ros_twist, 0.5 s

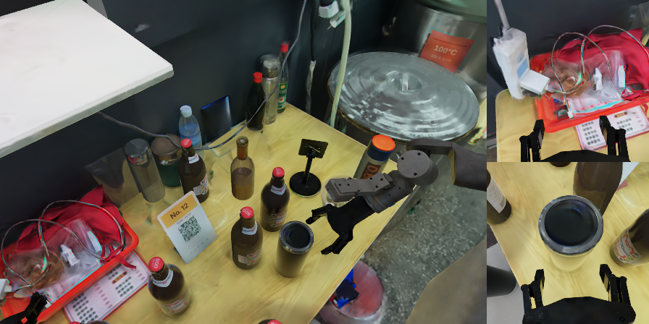R 274 -192 134, 35 63 -69, 88 -47 1, 72. L 565 341 209, 78 -21 -59, -25 -97 1, 72. Camera 168 163 798, 45 -46 -77, -72 -70 0

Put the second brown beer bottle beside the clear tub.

right_twist: {linear: {x: -0.109, y: 0.102, z: 0.122}, angular: {x: 0.56, y: -0.24, z: 0.29}}
right_gripper: {position: 0.050}
left_twist: {linear: {x: 0.000, y: 0.000, z: 0.000}, angular: {x: 0.00, y: 0.00, z: 0.00}}
left_gripper: {position: 0.072}
